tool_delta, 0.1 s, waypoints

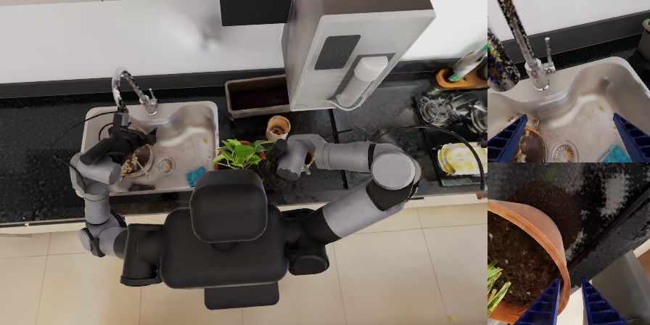R 76 942 224, -20 98 2, 64 14 -75, 26. L -389 857 424, 18 56 81, 98 1 -22, 103. Camera 1058, 0 95 31, 100 0 0

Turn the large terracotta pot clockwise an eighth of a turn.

R503495471502500500507
